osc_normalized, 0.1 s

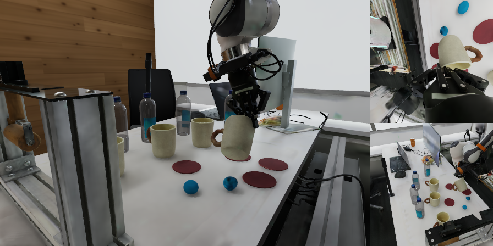R 372 -170 147, -33 9 -94, 93 -11 -34, 11. Camera 169 416 303, 59 -77 -25, -79 -61 0

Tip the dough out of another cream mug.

[-0.002, -0.160, 0.026, -0.166, -0.022, -0.012, 1.00]
